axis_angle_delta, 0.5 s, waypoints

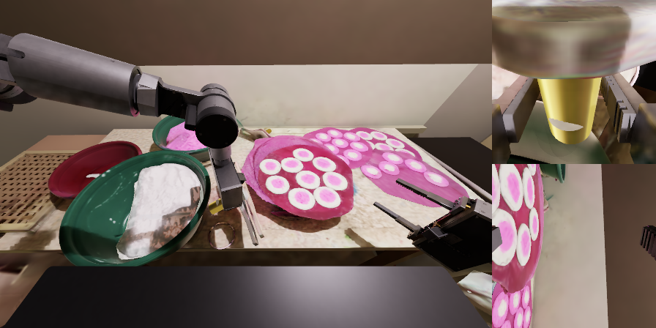R 371 -366 192, 78 62 -3, 2 1 100, 91. L 400 57 118, 1 2 -100, -94 -33 -2, 34. Base. Head 0 45. Camera 143 -1 537, 70 0 -71, 0 -100 0

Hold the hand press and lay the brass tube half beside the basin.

right position: 0.0 0.0 0.0; rotation: 0.63 0.08 0.77 0.1; gripper: 9.2
left position: 1.2 -0.8 4.5; rotation: -0.71 -0.08 -0.70 11.1; gripper: 0.0
base: 0.0 0.0 0.0
